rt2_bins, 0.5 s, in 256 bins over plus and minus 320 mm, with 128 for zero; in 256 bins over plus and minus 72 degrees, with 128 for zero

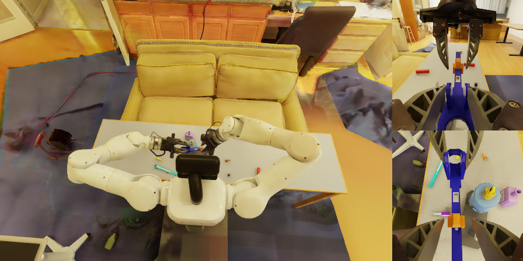R 315 -23 430, -2 49 -87, 100 4 0, 35. L 309 72 436, 4 -95 -29, -100 -5 0, 26. Camera -164 -8 1500, 49 3 -87, 6 -100 0

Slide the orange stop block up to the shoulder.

0 128 129 126 128 127 128 255 128 128 128 128 128 128 255
